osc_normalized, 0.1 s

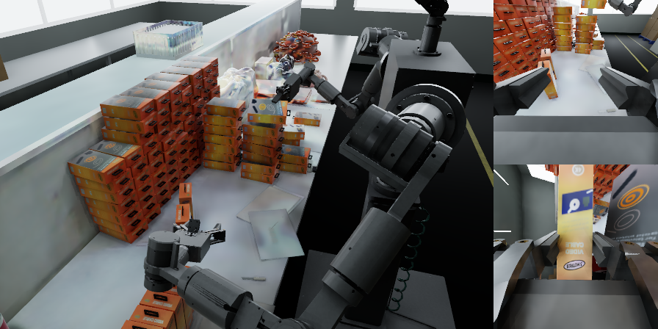R 419 -370 365, 27 93 -25, 8 -28 -96, 43. L 470 308 249, 12 -92 -37, -99 -13 0, 72. Camera 123 1049 942, 24 -82 -51, -96 -28 0

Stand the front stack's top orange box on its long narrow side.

[0.011, 0.178, -0.005, -0.146, -0.049, 0.032, -0.01, 0.000, 0.000, 0.000, 0.000, 0.000, 0.000, -0.99]
